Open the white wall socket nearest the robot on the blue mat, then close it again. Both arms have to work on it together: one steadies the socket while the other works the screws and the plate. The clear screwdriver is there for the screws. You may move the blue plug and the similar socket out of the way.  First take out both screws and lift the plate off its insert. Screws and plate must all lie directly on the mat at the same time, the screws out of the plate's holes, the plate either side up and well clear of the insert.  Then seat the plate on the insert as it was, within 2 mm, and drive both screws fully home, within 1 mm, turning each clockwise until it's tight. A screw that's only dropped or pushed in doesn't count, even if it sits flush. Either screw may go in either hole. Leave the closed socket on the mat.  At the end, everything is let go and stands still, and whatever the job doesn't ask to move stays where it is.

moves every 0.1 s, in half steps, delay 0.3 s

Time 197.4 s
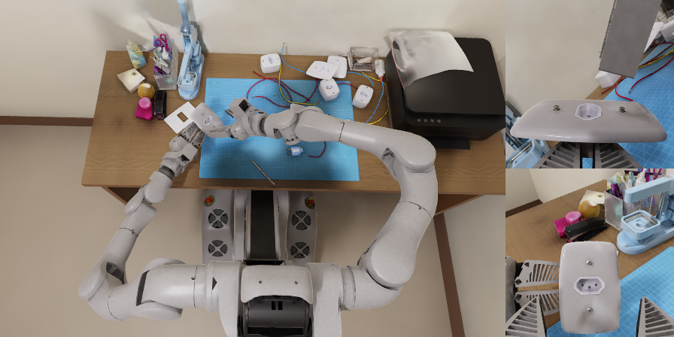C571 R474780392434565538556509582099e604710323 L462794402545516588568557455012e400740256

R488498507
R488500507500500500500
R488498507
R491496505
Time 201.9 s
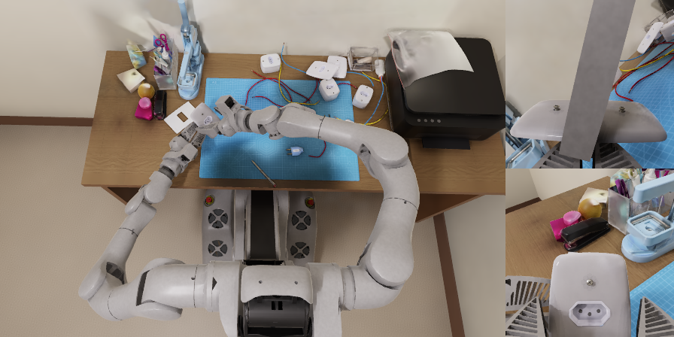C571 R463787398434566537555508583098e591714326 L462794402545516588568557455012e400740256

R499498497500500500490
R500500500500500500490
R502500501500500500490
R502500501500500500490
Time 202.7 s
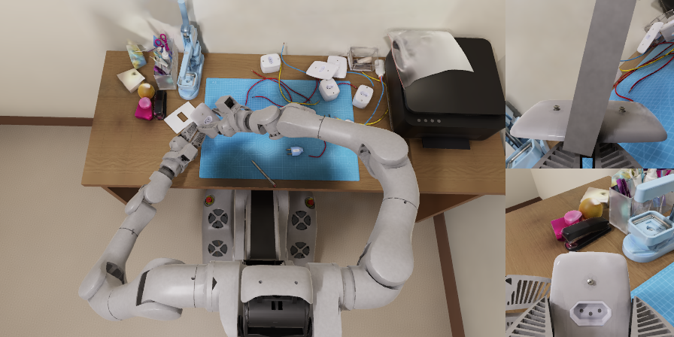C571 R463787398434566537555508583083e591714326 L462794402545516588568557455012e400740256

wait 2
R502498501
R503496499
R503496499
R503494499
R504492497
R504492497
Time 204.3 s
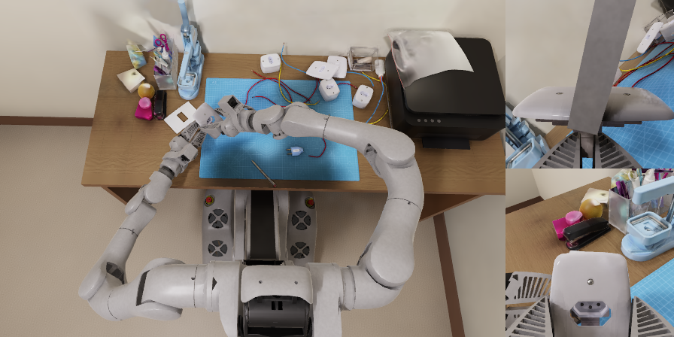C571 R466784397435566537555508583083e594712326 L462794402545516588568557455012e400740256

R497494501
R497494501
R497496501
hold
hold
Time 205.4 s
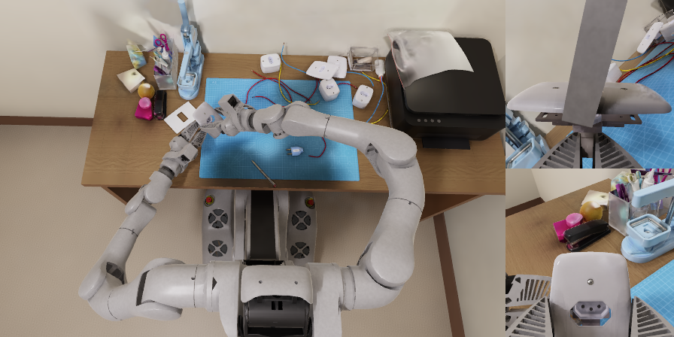C571 R466783396434566537555508583083e594712326 L462794402545516588568557455012e400740256

R567492486494490480500
R548496492496494485500
R546516496495492482500
R559538488492488474500
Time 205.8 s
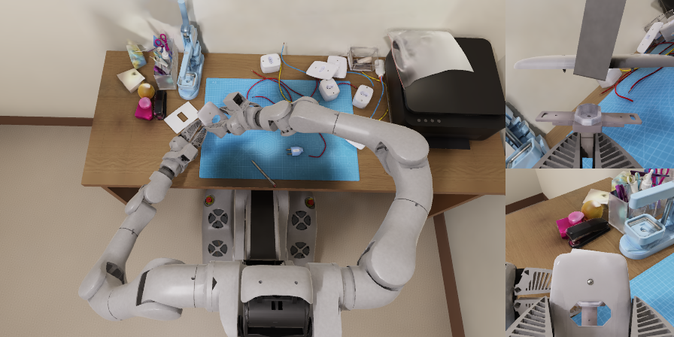C571 R471778394435568535553508584083e599707326 L462794402545516588568557455012e400740256

R546528498496490480500
R543526498496490480500
R558538495492488474500
R544526497496490480500
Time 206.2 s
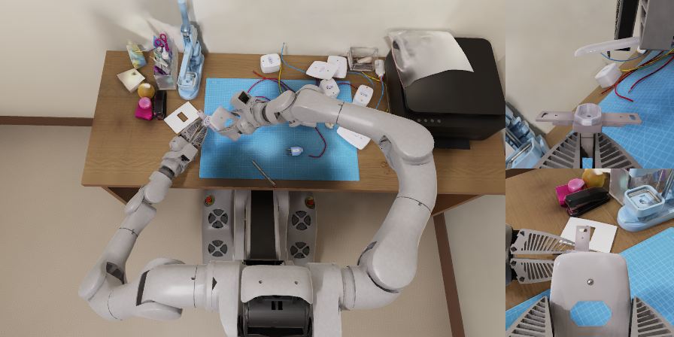C571 R483781391445579527548504588083e598700327 L462794402545516588568557455012e400740256

R544524497496490480500
R557536492492486474500
R543526498496490480500
R539528497496492480500
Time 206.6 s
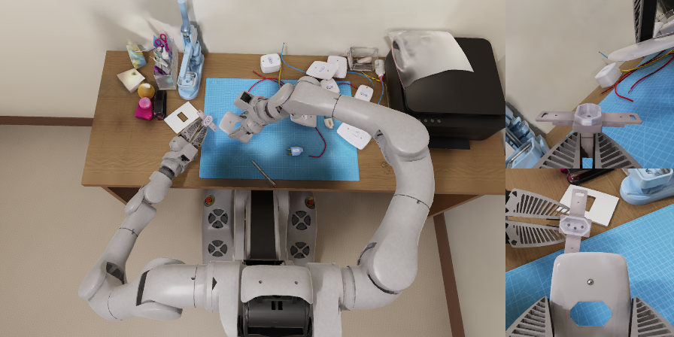C571 R492787390455587519542502591083e594696329 L462794402545516588568557455012e400740256

R554544493494488475500
R546536496494490480500
R528540498497492488500
R524552501498494490500
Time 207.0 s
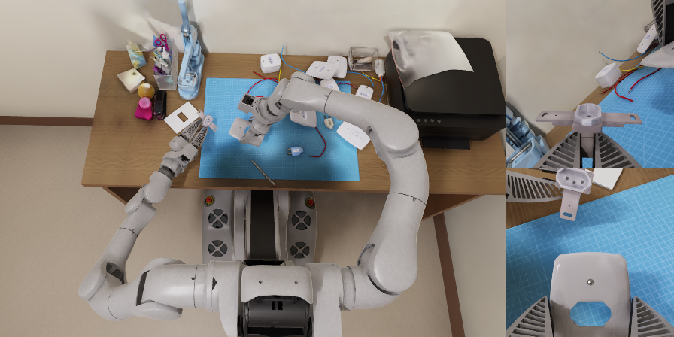C571 R501794388467594512535500594083e589693331 L462794402545516588568557455012e400740256

R520554496497496492500
R512538494498498495500
R506532496
R505532498
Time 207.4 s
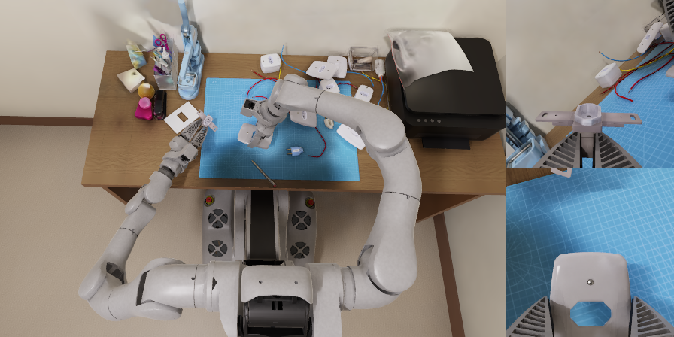C571 R508802388476597508530499595083e585694332 L462794402545516588568557455012e400740256

R505532498
R504528500
R506524501
R506522501
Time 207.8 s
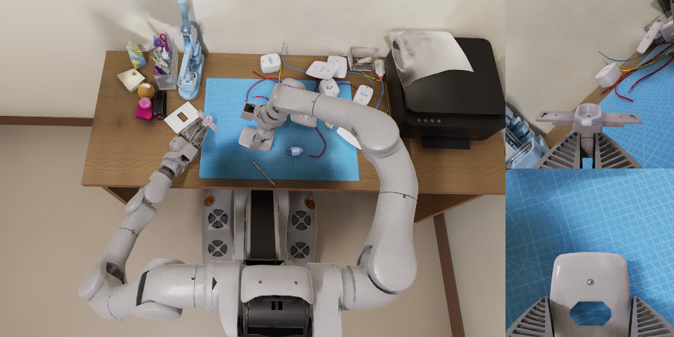C571 R508807387477597507530500596083e583697332 L462794402545516588568557455012e400740256

R506520501
R506518501
R506518501
R506518501
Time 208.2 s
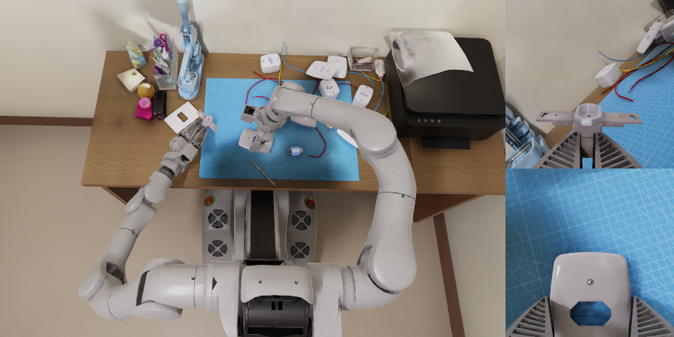C571 R508810387477597507530500596083e583699331 L462794402545516588568557455012e400740256

R504514500
R504510500
R505508503
R505508503
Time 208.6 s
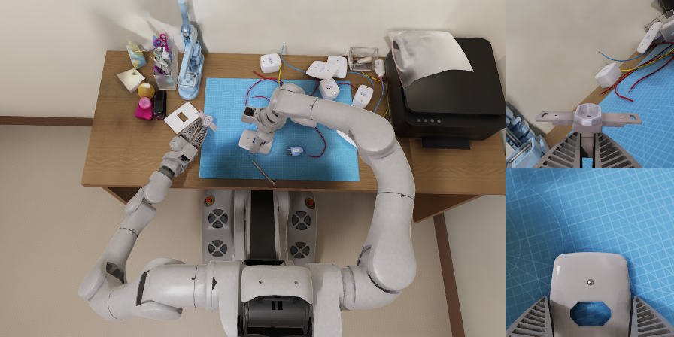C571 R508812387477597507530500596083e582700331 L462794402545516588568557455012e400740256

R506508501
R504506497
hold
hold
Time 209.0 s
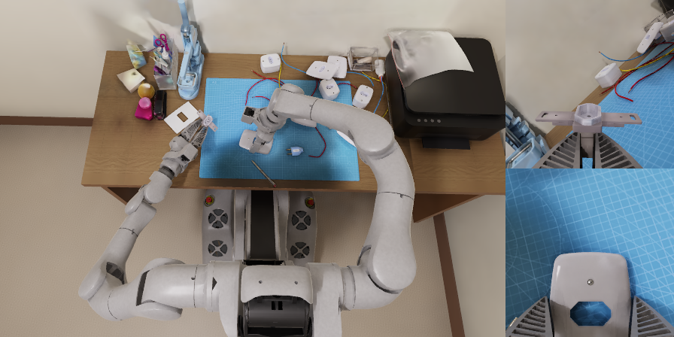C571 R509813388477597508530499596083e582700331 L462794402545516588568557455012e400740256

hold
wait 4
R500500500500500500514
R500500500500500500514
R500500500500500500509
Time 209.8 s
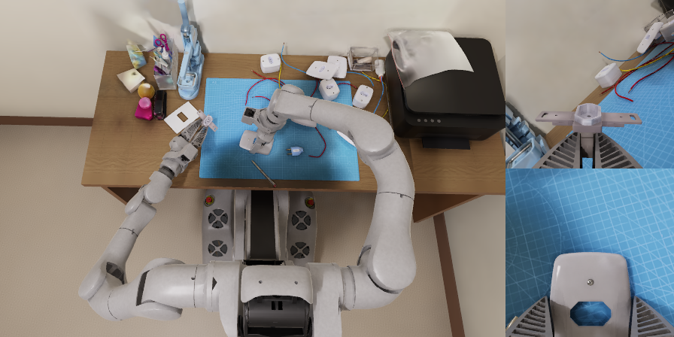C571 R509813387477597507529499596083e582700331 L462794402545516588568557455012e400740256

hold
hold
hold
hold
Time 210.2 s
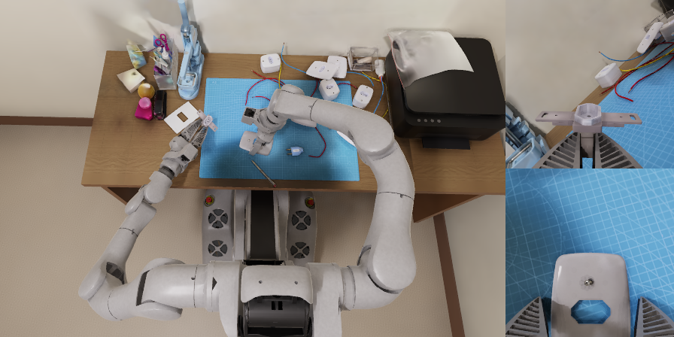C571 R509813387477597507529500596095e582700331 L462794402545516588568557455012e400740256

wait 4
R500482500
R502466501
R513450500499500497500
R520440494
R526446492501500498500
R528456493
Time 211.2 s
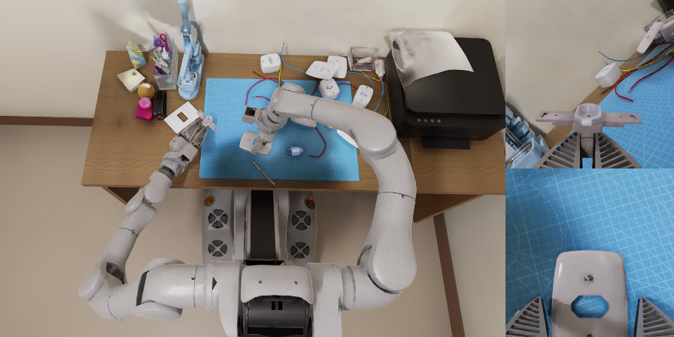C571 R510810387478597507529499596095e584698331 L462794402545516588568557455012e400740256

R521468497498500499500
R516474499
R511484501
R506492501
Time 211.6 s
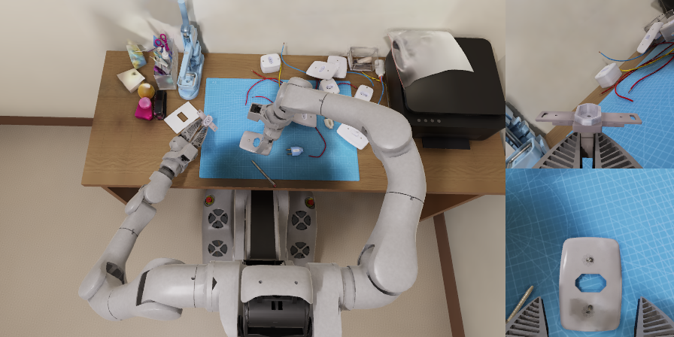C571 R515802385480598507528499596095e588692331 L462794402545516588568557455012e400740256

R502496501
hold
hold
hold
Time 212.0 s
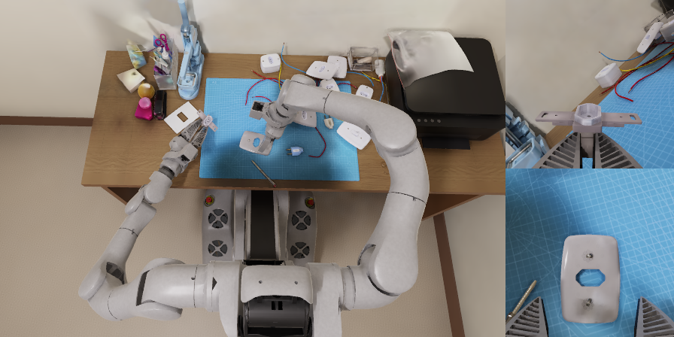C571 R517800385480598506528500596095e590690331 L462794402545516588568557455012e400740256

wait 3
R500510500500500500495
R500520500500500500495
R501534498500500500490
R500538500500500500490
R498534499500500500490
R498528499500500500490
R500524500500500500490
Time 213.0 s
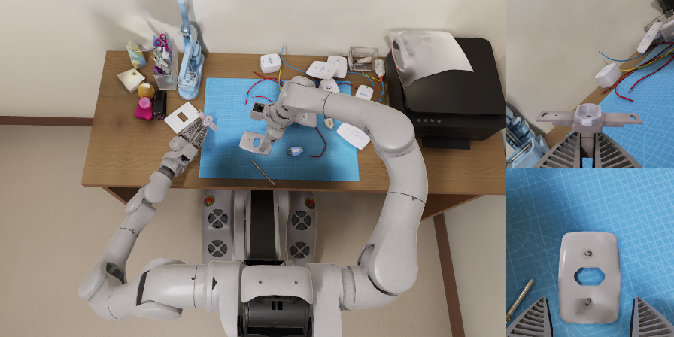C571 R517803385480598506529500596083e589692331 L462794402545516588568557455012e400740256

R499520502500500500490
R499516502502498501490
R498514499502498501490
R500516500500500500490
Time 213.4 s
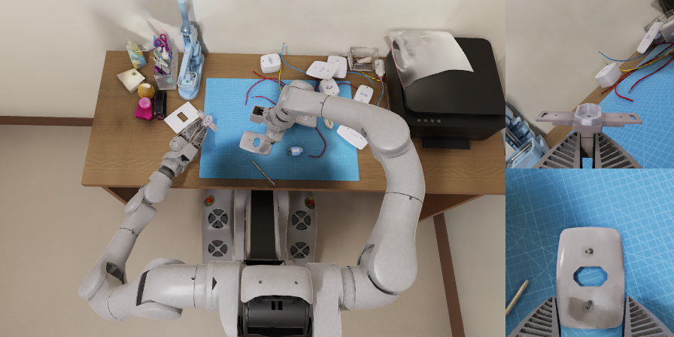C571 R517808385480598506529501596066e589695331 L462794402545516588568557455012e400740256

R500514500500500500490
R500512500500500500490
R498512499500500500490
R499508502500498500490
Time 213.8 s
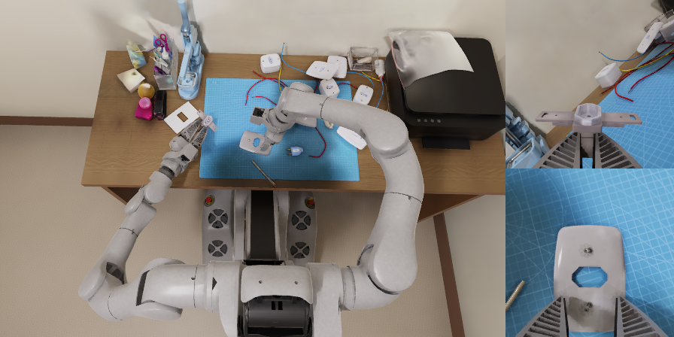C571 R517810385480598506529500596049e589696331 L462794402545516588568557455012e400740256

R499506502502498501490
R498504499502500501490
R497502496499500502490
R497502496497500501492
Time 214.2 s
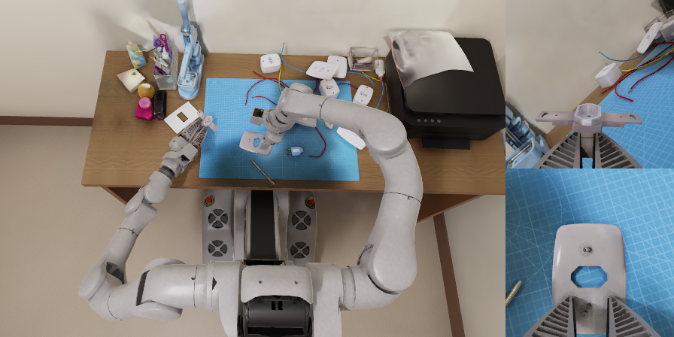C571 R517811385480598506529500596032e588697331 L462794402545516588568557455012e400740256

R499502497
hold
hold
hold
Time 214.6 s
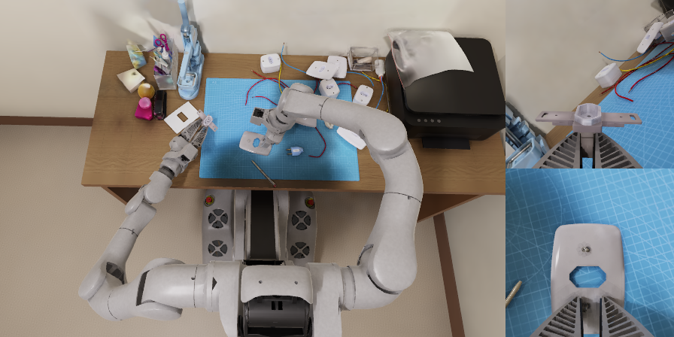C571 R517811385480598506529501596018e588697331 L462794402545516588568557455012e400740256

hold
R500502500500500500495
R500502500500500500495
R500502500500500500495
R500500500500500500495
R503500499500500500495
R503500499500500500495
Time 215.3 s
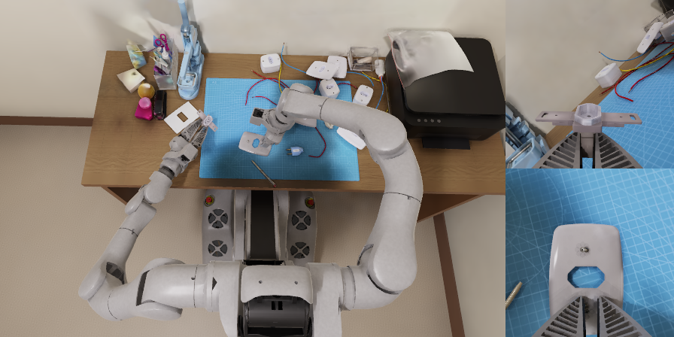C571 R517812385479598506529500596013e588697331 L462794402545516588568557455012e400740256

R502500501500500500495
hold
hold
hold
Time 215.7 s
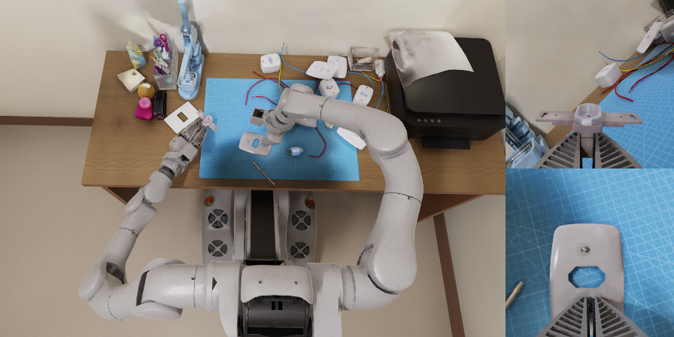C571 R517812385479598505528501596004e589697331 L462794402545516588568557455012e400740256

R502500501501500498509
hold
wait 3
R500488500
R500478500
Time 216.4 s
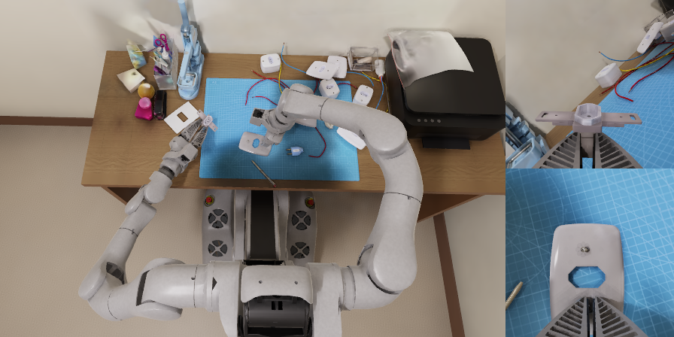C571 R517812385479598506528500596005e589697331 L462794402545516588568557455012e400740256

R494454499501502503500
R487434498502502505500
R469438490509506518500
R451450477517512528500
R450474465517514533500
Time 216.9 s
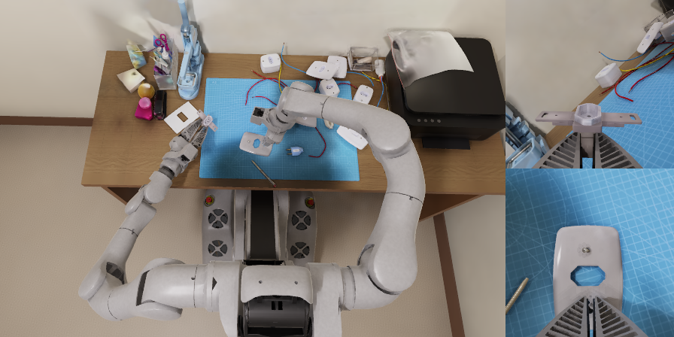C571 R518807384480598506529500596005e591695330 L462794402545516588568557455012e400740256

R452494461515514534500
R450502460515514534500
R446502461515514534500
R445500458515514534500
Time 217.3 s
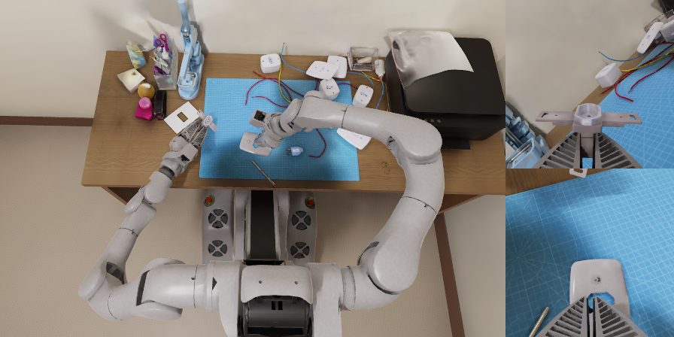C571 R509799381464591520536494593005e604697325 L462794402545516588568557455012e400740256

R448500461515514534500
R448502461515514534500
R451506459515516534500
R449506458515514534500
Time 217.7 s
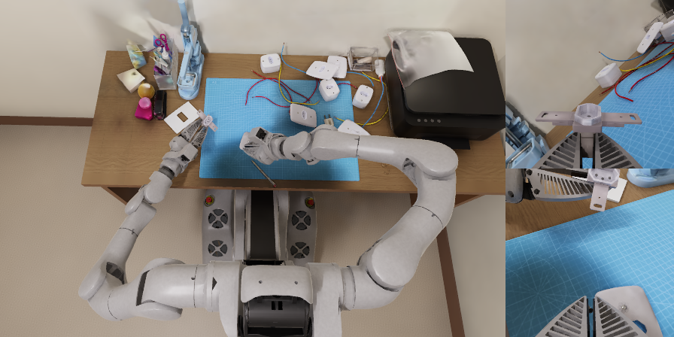C571 R498798374447577536547491588005e617708314 L462794402545516588568557455012e400740256

R448508455513514533500
R448508455513514533500
R447510454513514533500
R447524459511512532500
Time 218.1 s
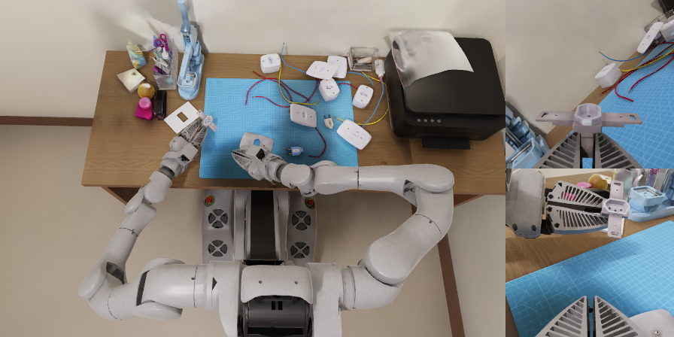C571 R488798369436557551557492582005e621722304 L462794402545516588568557455012e400740256

R448532464509510527500
R464528474507508519500
R476528486502504510500
R487530500
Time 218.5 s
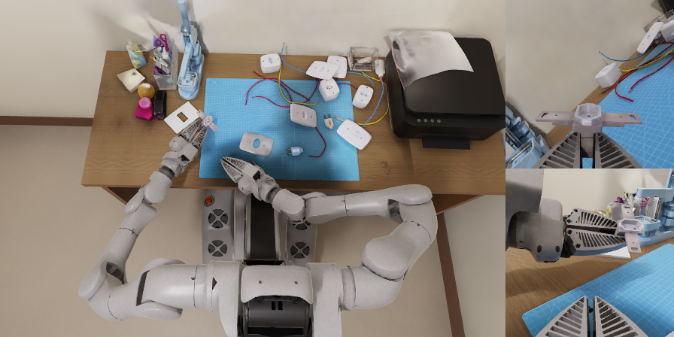C571 R477800363431535563566496575005e617738295 L462794402545516588568557455012e400740256

R488522506
R489514508
R493504505
R494502504
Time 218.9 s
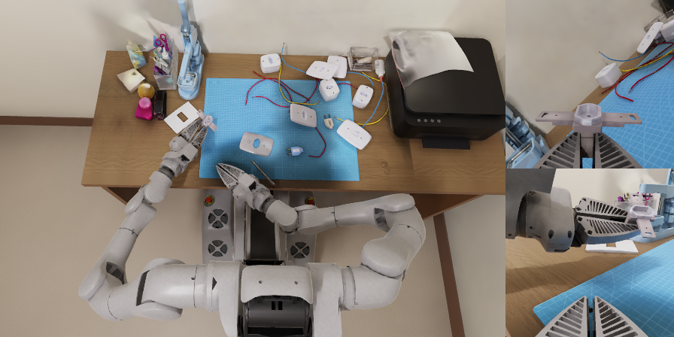C571 R474806360431531565568498573005e612745292 L462794402545516588568557455012e400740256

R493502505
R495504506
R495502506
R496502505
